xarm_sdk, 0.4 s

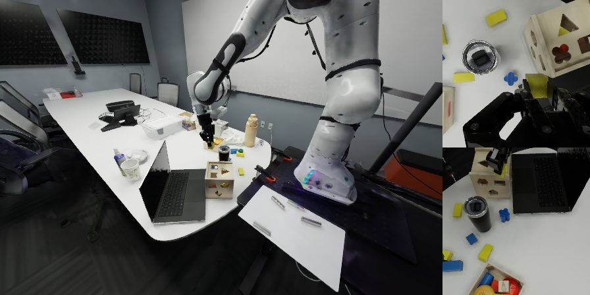R 482 144 228, -22 -5 -97, -35 94 3, 29. Camera 5 608 628, 55 -64 -54, -75 -66 2
arm.set_servo_cartesian([482.3, 143.9, 228.1, 178.3, -13.3, -159.1])
arm.set_gripper_position(283)

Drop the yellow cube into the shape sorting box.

arm.set_servo_cartesian([419.8, 171.6, 232.9, 178.4, -12.4, -149.6])
arm.set_gripper_position(6)
